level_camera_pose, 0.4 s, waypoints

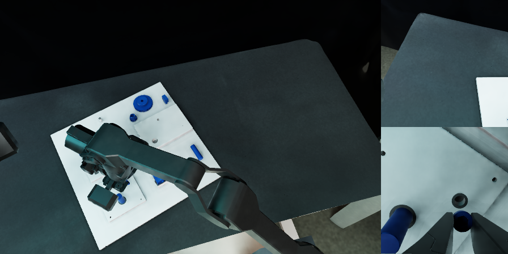R -186 750 254, -8 100 4, 45 0 89, 9. L -436 513 239, -40 62 67, 85 -1 52, 86. Camera 807, -1 88 48, 100 2 0
R453688313492600504545500589009 L391628310460562567585499552086

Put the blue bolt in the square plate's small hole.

R452689314492600504544500590000 L391628310460562568585499552086
